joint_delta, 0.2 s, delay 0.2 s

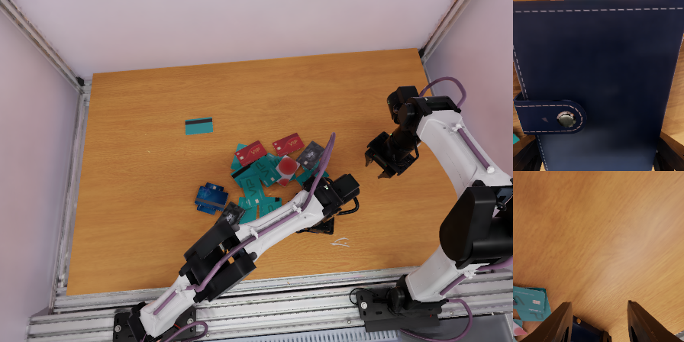R joints -2 108 86 -74 -8 52, 328 -292 93, -11 14 -98, -82 -58 1, 37. L joints -62 137 113 -66 0 -47, 218 -104 16, -1 0 -100, -26 -97 0, 75. Camera 68 32 864, 34 -1 -94, -9 -100 -2

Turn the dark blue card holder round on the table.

R500500500500500500499 L498486569421496535495
